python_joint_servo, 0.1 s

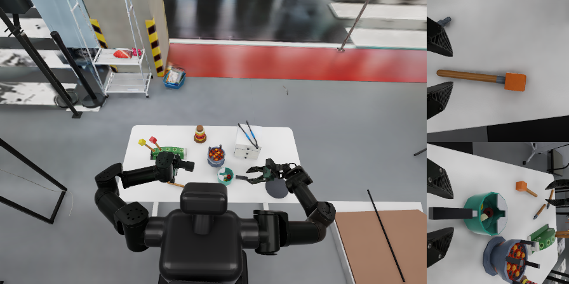R joints -21 -62 38 -82 -31 -8 63, 417 -248 87, 11 81 -57, 99 -14 0, 44. L joints -64 48 -86 -119 -18 62 -79, 399 193 78, 0 3 -100, -99 14 1, 39. Camera -169 -22 1339, 55 -1 -83, 1 -100 2
right.servo_j([-0.363, -1.085, 0.656, -1.436, -0.540, -0.134, 1.096])
right.gripper.move(0.044)
left.servo_j([-1.125, 0.846, -1.497, -2.069, -0.307, 1.088, -1.374])
left.gripper.move(0.039)

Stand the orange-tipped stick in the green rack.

right.gripper.move(0.045)
left.servo_j([-1.128, 0.847, -1.517, -2.104, -0.326, 1.075, -1.371])
left.gripper.move(0.040)
